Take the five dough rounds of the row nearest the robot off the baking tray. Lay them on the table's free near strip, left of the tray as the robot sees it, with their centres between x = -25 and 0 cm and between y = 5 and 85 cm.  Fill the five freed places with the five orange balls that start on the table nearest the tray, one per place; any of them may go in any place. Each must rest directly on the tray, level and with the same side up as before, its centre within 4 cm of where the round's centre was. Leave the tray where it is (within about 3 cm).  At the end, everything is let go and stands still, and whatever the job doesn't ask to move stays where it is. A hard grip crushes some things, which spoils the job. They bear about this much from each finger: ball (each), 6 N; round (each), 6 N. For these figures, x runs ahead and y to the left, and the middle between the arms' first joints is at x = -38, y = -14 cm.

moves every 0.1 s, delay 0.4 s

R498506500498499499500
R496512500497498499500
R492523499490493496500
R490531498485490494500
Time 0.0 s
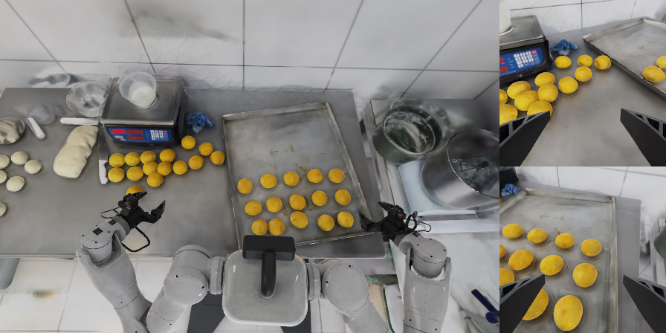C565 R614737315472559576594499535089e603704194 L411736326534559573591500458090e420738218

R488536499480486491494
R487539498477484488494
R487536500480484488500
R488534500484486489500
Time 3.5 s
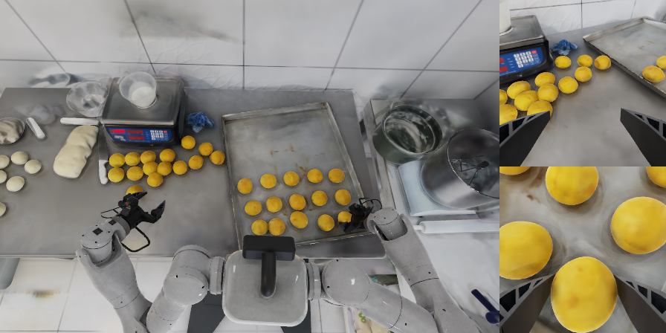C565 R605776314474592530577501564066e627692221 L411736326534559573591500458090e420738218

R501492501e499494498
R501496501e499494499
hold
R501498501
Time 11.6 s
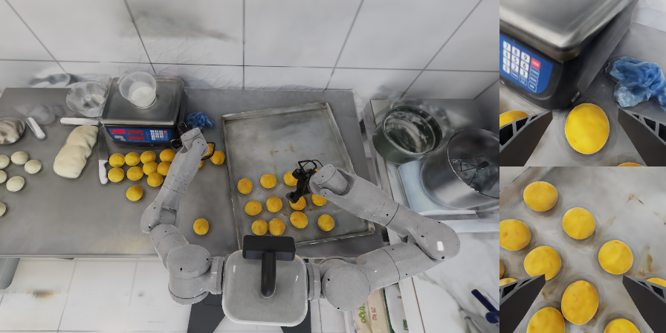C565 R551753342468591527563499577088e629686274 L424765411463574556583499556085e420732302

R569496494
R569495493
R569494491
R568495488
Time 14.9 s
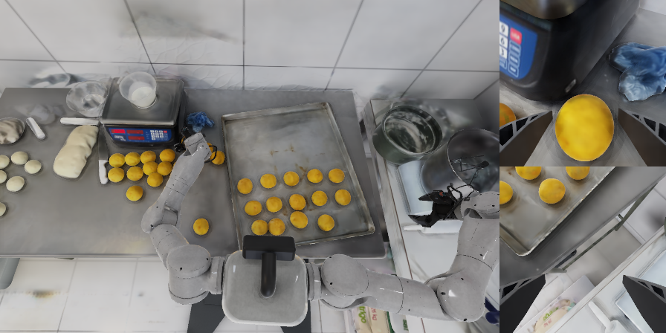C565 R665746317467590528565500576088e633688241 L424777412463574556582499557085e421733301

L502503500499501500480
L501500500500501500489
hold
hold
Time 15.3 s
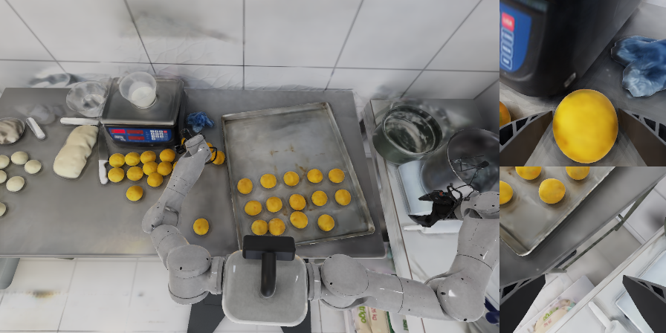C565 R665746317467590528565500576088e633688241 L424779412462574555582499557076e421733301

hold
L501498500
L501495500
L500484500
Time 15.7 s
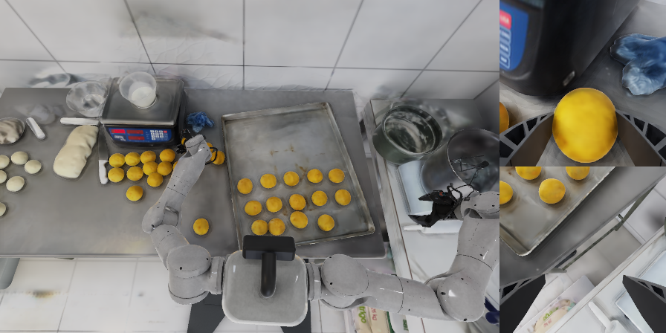C565 R665746317467590528565500576088e633688241 L425779412463575555583499556068e421733301

L499475501
L498469502
L499468502
L499475502
L499482502
L499491500
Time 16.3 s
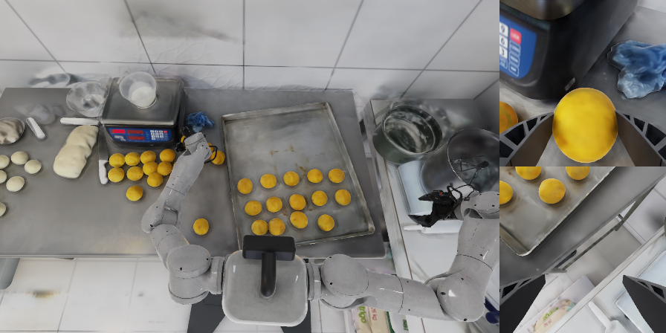C565 R665746317467590528565500576088e633688241 L425772411463575555583500556068e421732302

L499495500
L499498500
hold
hold
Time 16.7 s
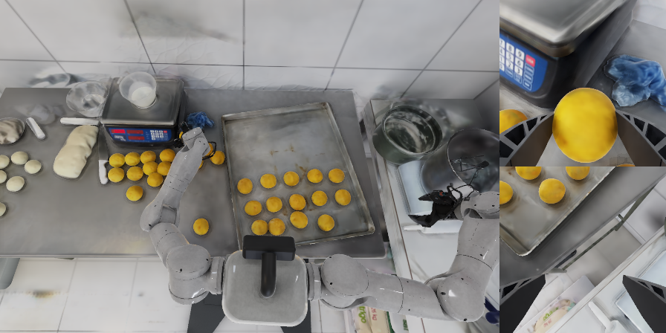C565 R665746317467590528565500576088e633688241 L425765412463575555583499556068e420730303

L505499497
L511498494500501500500
L528499487500505500500
L540499480500508500500
L554499473500513499500
L562499469500516499500
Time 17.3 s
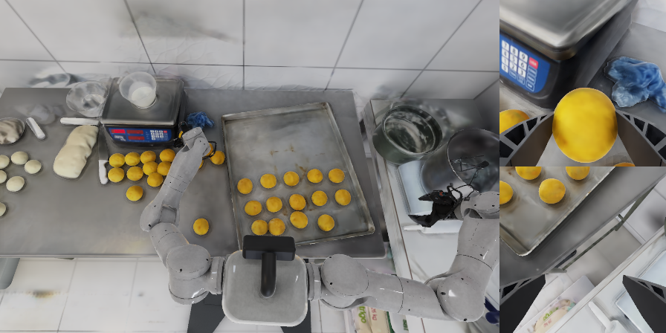C565 R665746317467590528565500576088e633688241 L426764411463574555583500556068e420731302

L565499466499518500500
L565499465499520501500
L566498466500523500500
L566499466500524500500
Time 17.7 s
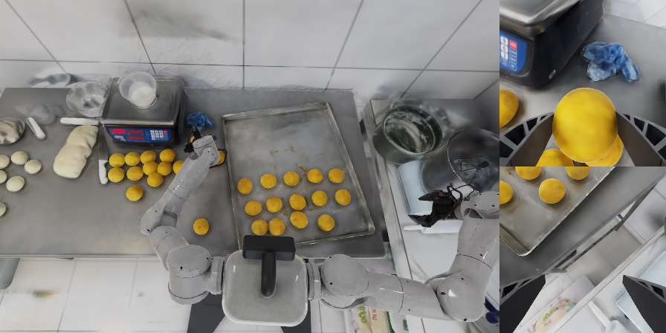C565 R665746317467590528565500576088e633688241 L446762401473574561591499542068e420734299

L565499466500525500500
L567499465499527499500e496494503
L567498465499528499500e496490507
L562495467501528501500
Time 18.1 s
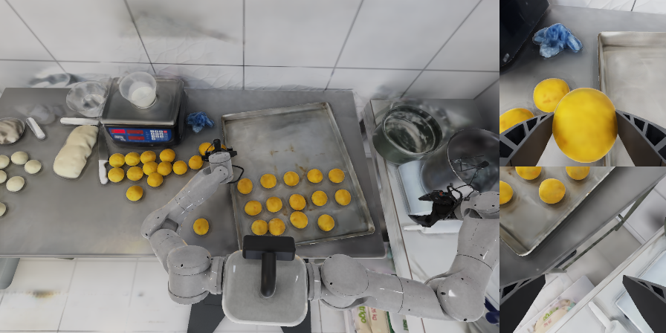C565 R665746317467590528565500576088e633688241 L472761387492574567599500512068e420737296

L564496466501529500500
L566497466500530499500
L565497466500529499500e511489520
L565496466500529500500e514486524
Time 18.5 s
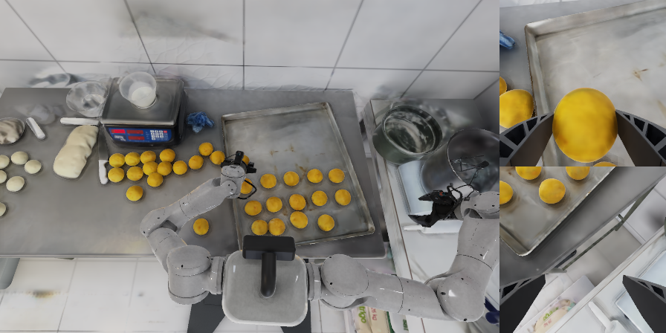C565 R665746317467590528565500576088e633688241 L499760373518575564596500472068e420735298

L564495468501529501500
L566495468501529500500
L566496466500528499500
L566497465500527499500e531474532
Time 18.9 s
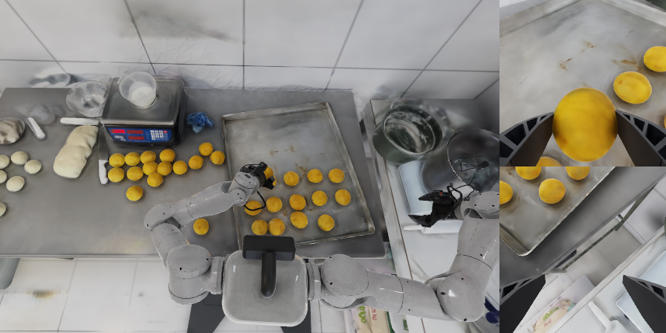C565 R665746317467590528565500576088e633688241 L525760358544575549576499435068e425733303

L564497467501526500500e536471533
L564496469502526501500
L564496468501524500500
L565497466501523500500
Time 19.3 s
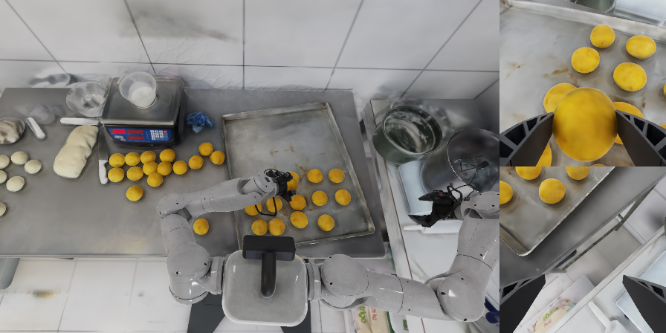C565 R665746317467590528565500576088e633688241 L552759343561575527543498410068e437729313

L565498465501521500500
L565498465501519500500e563465509
L560505468501516500500e561470501
L555511472502513501500
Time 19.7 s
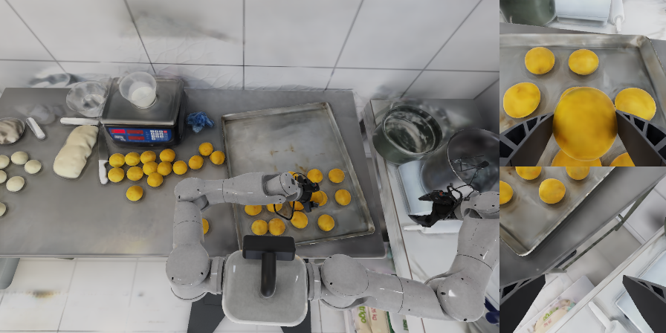C565 R665746317467590528565500576088e633688241 L574758331566574508514498401068e452719322

L538525479501509501500
L525535484501506500500
L510538493
L503532495
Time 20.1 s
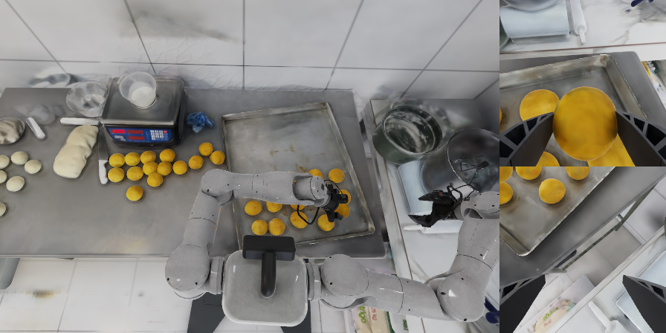C565 R665746317467590528565500576088e633688241 L601760317566574490487499401068e476709324

L500524497
L500519497
L501512497
L501508497
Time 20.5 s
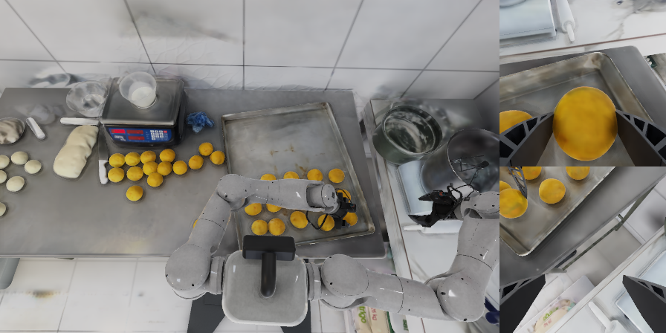C565 R665746317467590528565500576089e633688241 L608773314566574488482500402068e485711321

L501503497500501500508
L500501497500501500508
L501500498500500500506
hold
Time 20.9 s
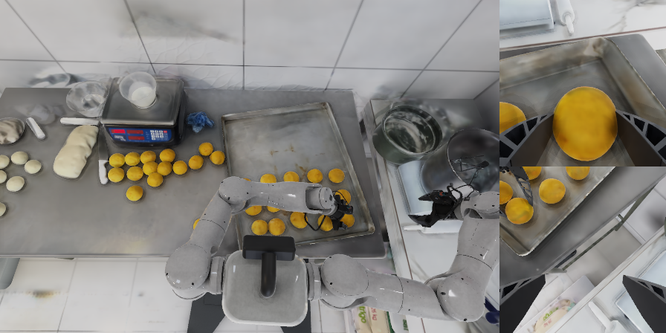C565 R665746317467590528565500576089e633688241 L607779314566575488482500402068e486713320

hold
hold
hold
hold
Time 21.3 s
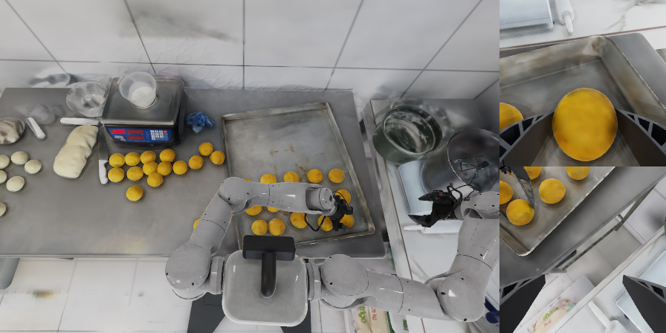C565 R665746317467590528565500576089e633688241 L608779314566575488482500402075e486713320

hold
hold
hold
L500494500
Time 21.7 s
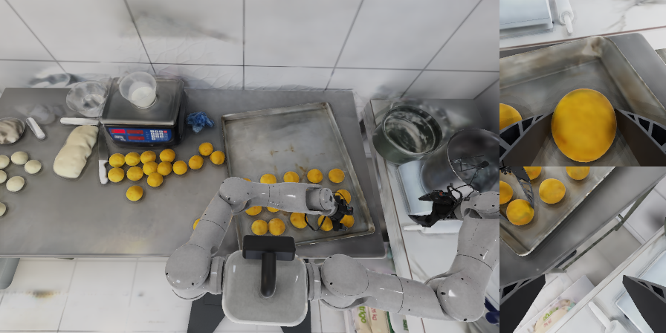C565 R665746317467590528565500576089e633688241 L608779313566574488482500402075e486713320

L500488501
L499475501
L497466503
L490469501501504503508
L482478501502508506508
L473488500504513511505
L466496500507517515500
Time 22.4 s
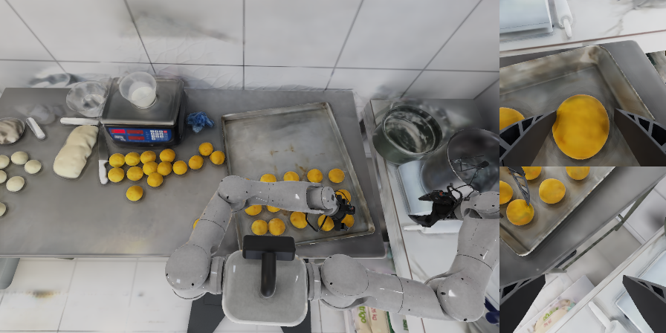C565 R665746317467590528565500576089e633688241 L607770312565575487482499402075e485709321

L465499502508517515500
L467499502508516513500
L475501503507510508500
L483502502505505505500
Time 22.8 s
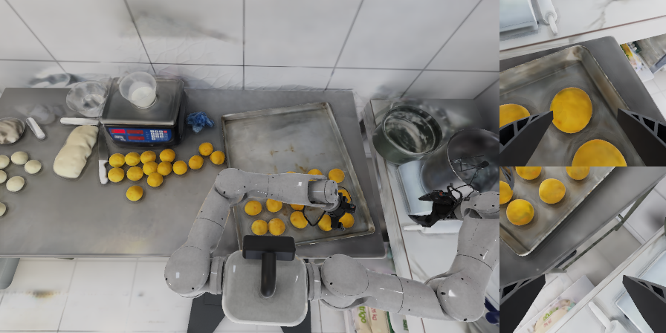C565 R665746317467590528565500576089e633688241 L599765310553582479467498406083e485700323

L491502501502502502500
L496501502
L498501502
L499501502
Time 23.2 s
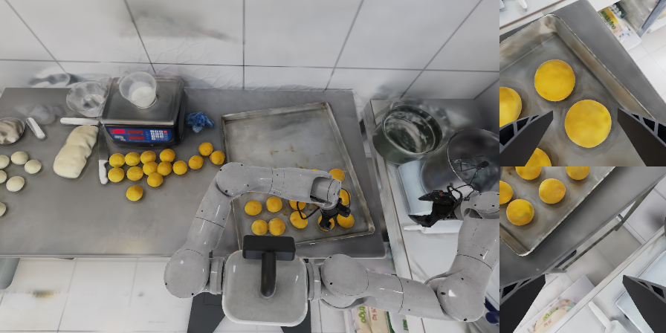C565 R665746317467590528565500576089e633688241 L586766309535591479450499413083e486687323

hold
hold
hold
hold
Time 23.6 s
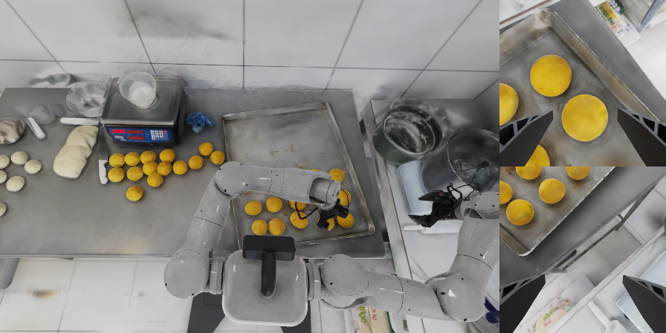C565 R665746317467590528565500576089e633688241 L585766310535591479450500414083e485687324

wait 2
L499504500500501500500
L499509499500502500500
L498517499499502501500
L498522498499503501500
L499523497
L499521497
L500516498
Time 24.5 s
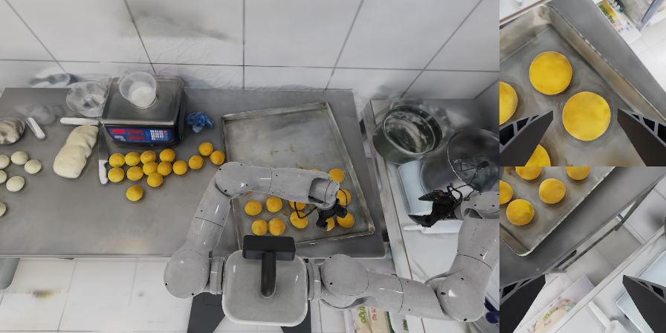C565 R665746317467590528565500576089e633688241 L585769311535591479448500415083e486688324

L500513498
L501508498
L501505498
L501502499500500500485
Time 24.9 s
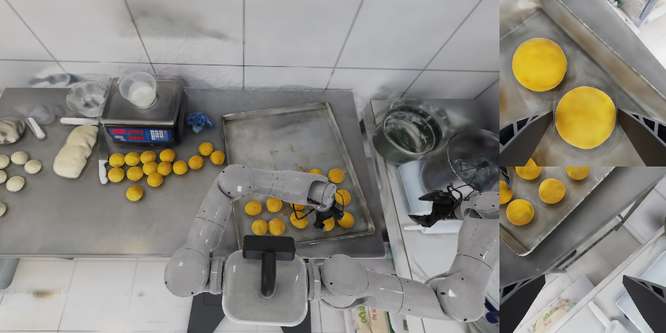C565 R665746317467590528565500576089e633688241 L584778310534592478447499416083e487692323

L501501499500500500485e499505500
L501500499500500500491e499505500
L501499498
hold
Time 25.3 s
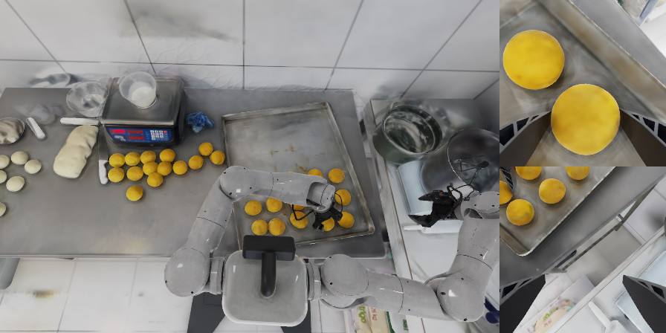C565 R665746317467590528565500576089e633688241 L584780310534592478447499415078e487694323

hold
L500496499
L500493499
L500484500
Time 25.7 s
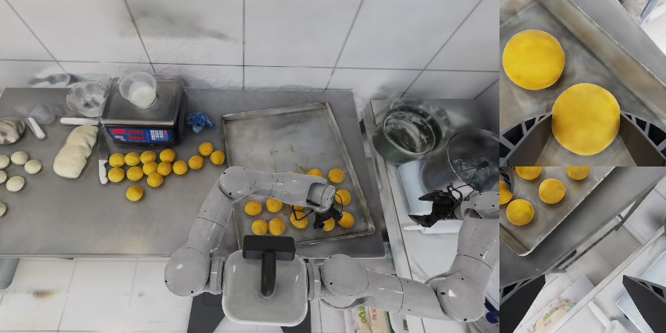C565 R665746317467590528565500576089e633688241 L585780310534592478447499415071e487694323

L500477500
L501471501
L501469501
L501476502
L501484502
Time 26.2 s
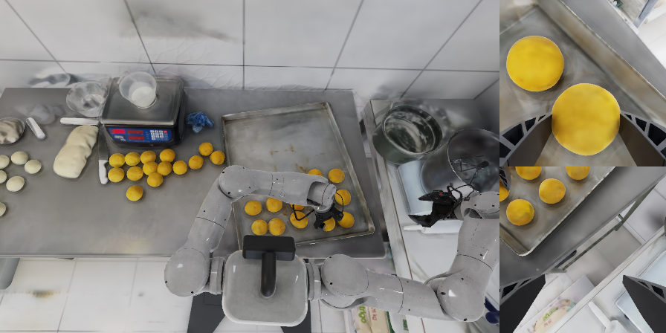C565 R665746317467590528565500576089e633688241 L584776310533592477447499415071e486693323

L500493501
L500497500
hold
hold
